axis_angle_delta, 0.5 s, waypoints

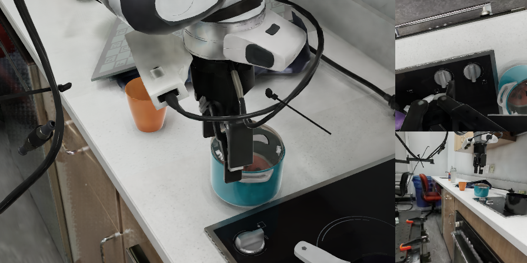R 537 52 169, 1 1 -100, 21 98 1, 88. Camera 217 -478 683, 38 70 -61, 88 -48 0

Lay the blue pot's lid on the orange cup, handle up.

position: 10.2 9.2 -1.2; rotation: -0.20 0.16 -0.97 4.9
